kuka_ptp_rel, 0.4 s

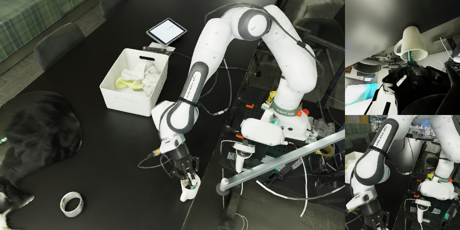R joints 11 43 39 -117 29 136 -130, 239 506 131, -64 38 -67, -51 -86 0, 18. Camera 77 1009 1126, 30 -60 -75, -89 -45 0

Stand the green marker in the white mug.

PTP_REL {A1 -0.03, A2 -0.12, A3 0.05, A4 -0.12, A5 0.16, A6 0.03, A7 -0.03}
GRIP(4.1)
